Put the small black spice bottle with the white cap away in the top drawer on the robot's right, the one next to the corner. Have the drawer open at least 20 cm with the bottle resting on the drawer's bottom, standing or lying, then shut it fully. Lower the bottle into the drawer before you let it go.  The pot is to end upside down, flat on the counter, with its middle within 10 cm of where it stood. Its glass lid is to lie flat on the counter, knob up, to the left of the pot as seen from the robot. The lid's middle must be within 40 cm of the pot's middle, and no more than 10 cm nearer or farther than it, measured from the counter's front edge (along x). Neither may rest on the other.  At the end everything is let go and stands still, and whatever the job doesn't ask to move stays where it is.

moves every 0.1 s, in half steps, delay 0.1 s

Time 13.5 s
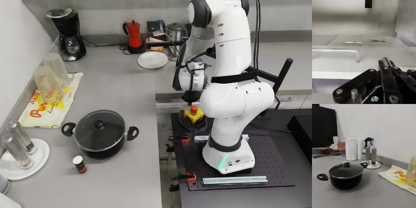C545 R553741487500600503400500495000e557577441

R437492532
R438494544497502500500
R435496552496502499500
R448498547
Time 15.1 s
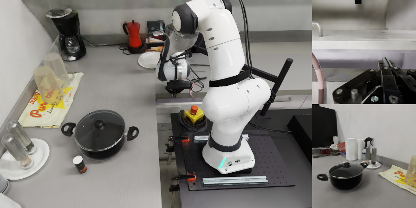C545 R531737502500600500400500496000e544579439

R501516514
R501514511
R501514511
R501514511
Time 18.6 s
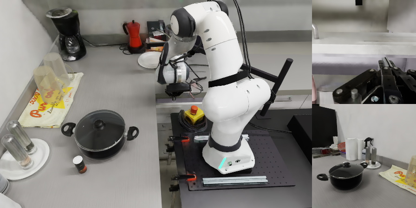C545 R531745501501600498400501496000e543585443

R496538526
R496526523
R496518510
R497518495
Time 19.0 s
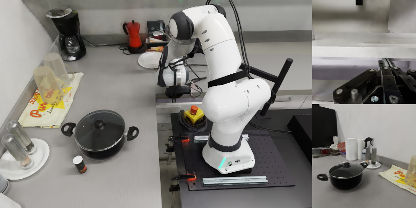C545 R531749502501600498400501496000e542588445

R498516475497500503500
R502512456493500502500
R506508430483500501500
R507506402473500500500
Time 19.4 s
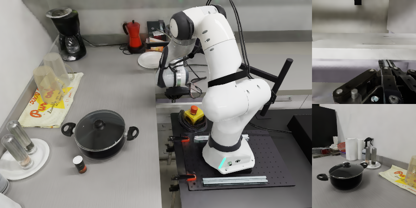C545 R531749501500600498400500496000e542589445

R508506406473500500500
R509504388466500499500
R509504378462498498500
R508500385463498499500
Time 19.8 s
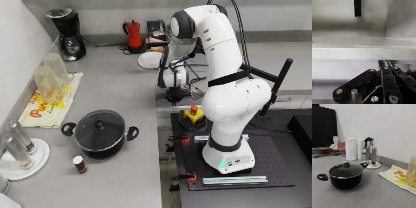C545 R531750492501599488400500496000e543588445

R508500379463500499500
R508500376463500499500
R508500382467500501500
R507500386470500500500
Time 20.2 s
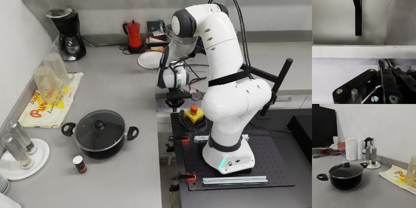C545 R532751479502596473400500496000e544586444

R507498413479500500500
R505496440486500501500
R503494463492500501500
R501492477493502502500
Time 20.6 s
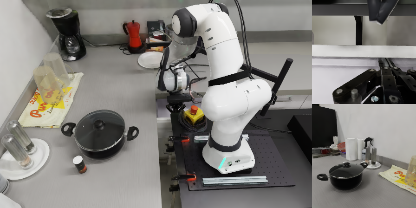C545 R532752469502593464400501495000e544586444

R500490484
R500490484
R500452494501500501500
R498416506506500502500
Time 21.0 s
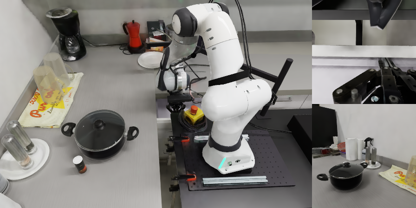C545 R533751468502593464400501495000e545585443

R498384517514500502540
R499362528520500502540
R501354535524500500540
R502354537527500500540
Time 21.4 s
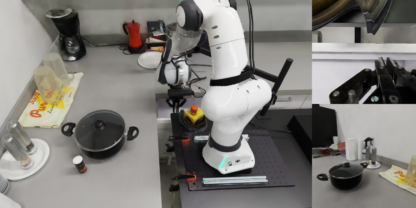C545 R532737471500595468400499496016e548574436

R501358538528500498540
R499362537530500497540
R494364537530500497540
R485366538531500498540
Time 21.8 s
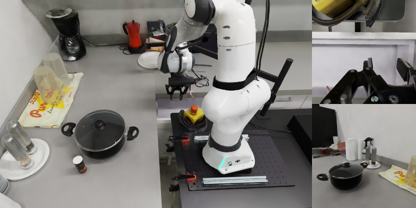C545 R532717477500598481400499495052e552561422

R474366541531500498532
R466368542531500501523
R474406530524500500514
R484444518516500500505
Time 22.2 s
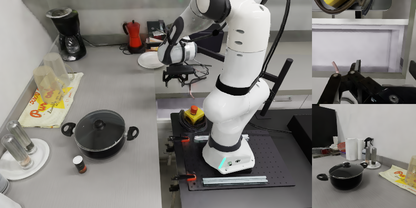C545 R528699482500600495400499495085e558553408

R494476510508502499500
R498494511
R498500514
R495498517
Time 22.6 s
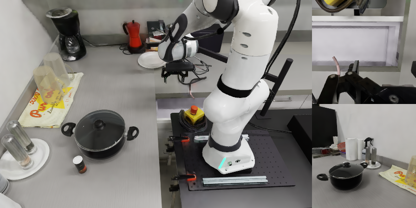C545 R527694482499600498400499496088e561550403

R494498516
R494498516
R494500516
R497500513
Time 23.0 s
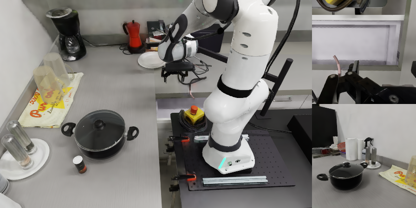C545 R527693483500600499400500496088e561550403

R498502509
R499504504
R500506503
R499506501
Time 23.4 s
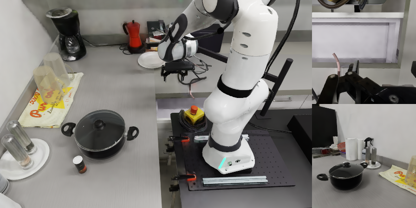C545 R527693484500600500400500496088e561550403

R499504501
hold
hold
hold
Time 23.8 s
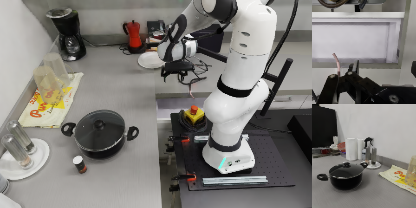C545 R527694484500600500400500496088e560551404

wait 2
R494498498e499500499
R473496495e493502499
R441494491e485504502
R404492485499502499500e472506505
R368492474499504499500e461510505
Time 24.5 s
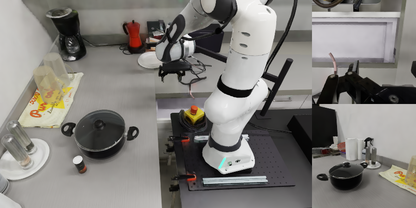C545 R522693484499600501400499496088e559551404

R337492458497506497500e449512506
R312490438496506496500e438516504
R294490416496508496500e432518499
R282488393496508496500e424520492
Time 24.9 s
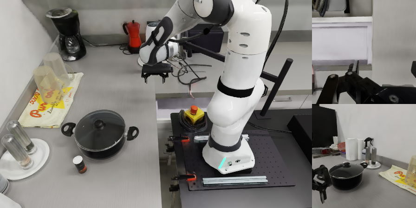C545 R496691477499600502400499498088e552552403

R276488366497510495500e420524485
R276486340497510495500e418526475
R285486315497510495500e416526466
R299486293497510495500e418528457
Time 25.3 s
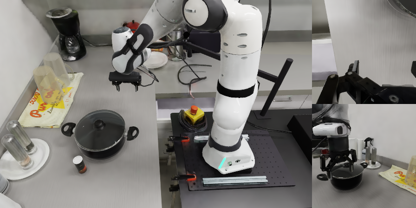C545 R460688455498600501400498502088e541555399

R319486276497512495500e423528448
R342488265498512496500e428528442
R368488263498510496500e437528439
R395488268500510494500e445528438
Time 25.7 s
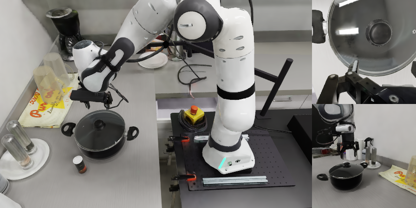C545 R431685418498600501400498507088e530558391

R419488284500510494500e454526441
R440490308500510494500e460524446
R459492338500508494500e469522454
R474494378500506494500e475518465
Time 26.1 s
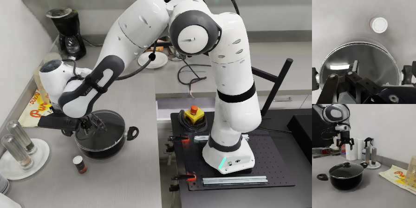C545 R418683382498600501401498511088e524561381

R487496424500504494500e483514477
R497498468500504494500e490508491
R501498496500502494500
R505500507500502494500
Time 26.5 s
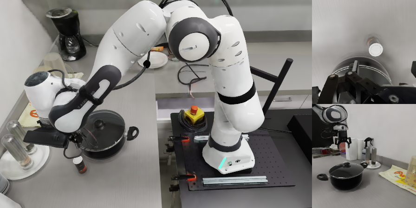C545 R415683368498600501401498513088e522563377

R505498507
R506498505
R506498505
R506500505
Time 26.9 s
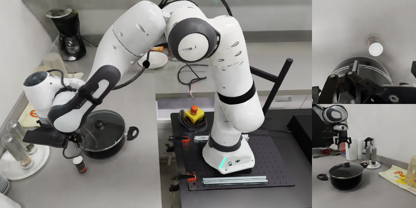C545 R415683369499600501401498514088e521563377

R503500503
hold
hold
R501500496
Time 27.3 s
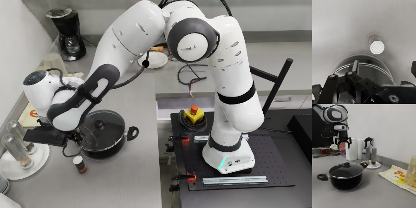C545 R415683370500600501401500514088e521563377

hold
hold
hold
hold
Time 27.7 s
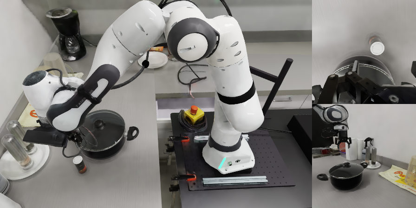C545 R415683369500600501401500514088e521564377

hold
R500530503
R500560506
R499574507
R495590509
R492596509
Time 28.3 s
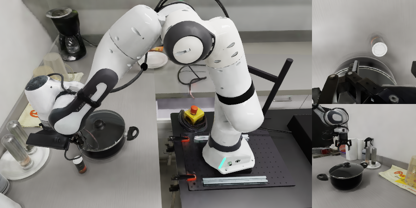C545 R416689370502600501401502515088e518566377

R493588507
R493588507
R493584507
R492578506499496504500
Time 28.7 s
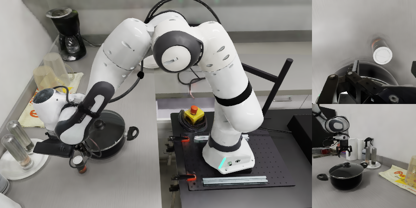C545 R416703371502600500401502515088e512571377

R490556505499496504500
R489546504499496504500
R487538502500498506500
R489536501500498506500
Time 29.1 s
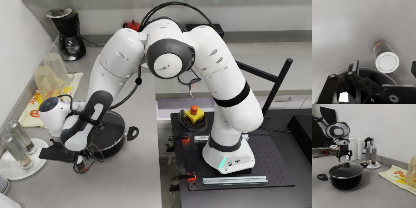C545 R417713372503600500401503515088e508576377

R489534501500498506500
R489530501500498506500
R489526501
R489522501
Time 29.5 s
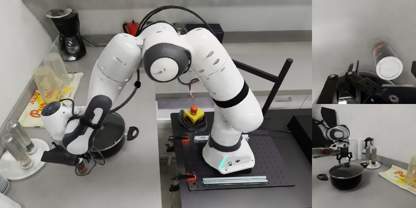C545 R416717371502600500401502515088e506579377

R490522502
R490522502
R490518502
R490512502
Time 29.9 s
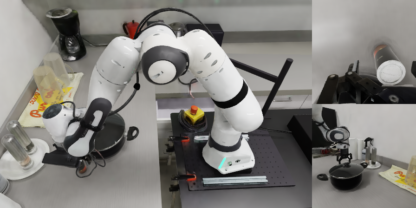C545 R416720371502600500401502515088e505580377

R490506502
R490502502
R490500502
R493502502
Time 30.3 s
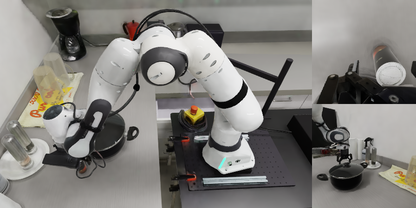C545 R416721371501600500401501515088e505581377

R497502503
R500502503
R502502504
hold
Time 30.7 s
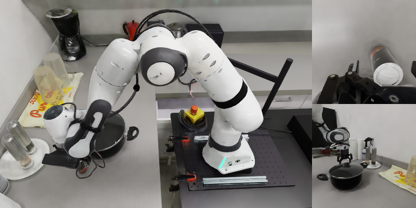C545 R415721371500600500401500514088e504581377

hold
hold
hold
hold
R501498499500500500460
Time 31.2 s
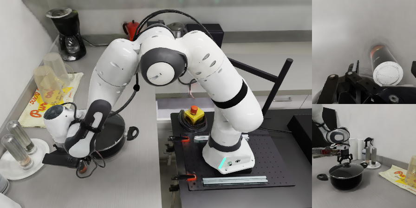C545 R415721372500600500401500514088e504581377

R501498499500500500460
R501498499500500500460
R503498500500500500460
R503498500500500500460
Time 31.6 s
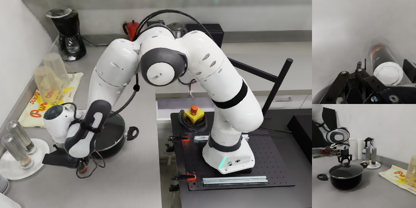C545 R415721372500600500401500514061e504581377

R503498500500500500460
R503498500500500500460
R503498500500500500460
R503498500500500500460
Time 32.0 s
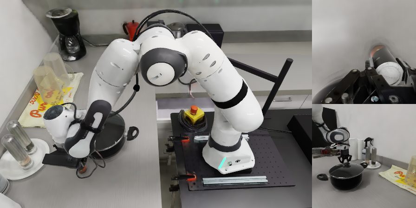C545 R415721372500600500401500514041e504581377

R503498500500500500460
hold
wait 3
R503458500
R503418500
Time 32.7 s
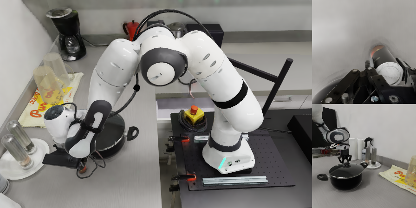C545 R415721372500600500401500514041e505580377

R501382501
R504358501
R513352503
R522358506
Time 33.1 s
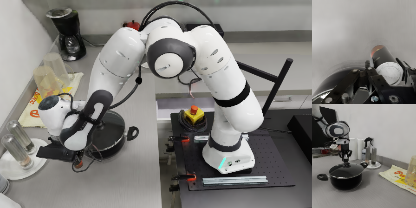C545 R413707372498600500401498514041e510574377

R545380516
R565402526
R583428536
R590446540
